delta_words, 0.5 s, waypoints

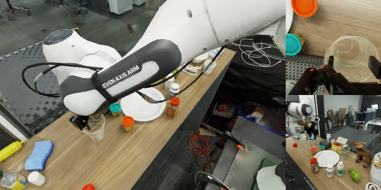R -186 527 335, 1 100 0, -42 0 -91, 58. Camera 644, 0 75 66, 100 0 0

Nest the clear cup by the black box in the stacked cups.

R left 4 down 3 away 2 tipaway 0 close 1
